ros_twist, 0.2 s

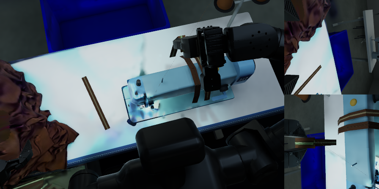R 409 -167 393, 55 -1 -84, 3 100 1, 24. L 267 457 260, 77 -29 -57, -35 -94 0, 108. Camera -2 78 1252, 30 -8 -95, -25 -97 0

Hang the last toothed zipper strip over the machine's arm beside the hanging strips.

right_twist: {linear: {x: -0.132, y: -0.008, z: -0.187}, angular: {x: -0.02, y: 0.49, z: 0.04}}
right_gripper: {position: 0.000}
left_twist: {linear: {x: 0.000, y: 0.000, z: 0.000}, angular: {x: 0.00, y: 0.00, z: 0.00}}
left_gripper: {position: 0.108}
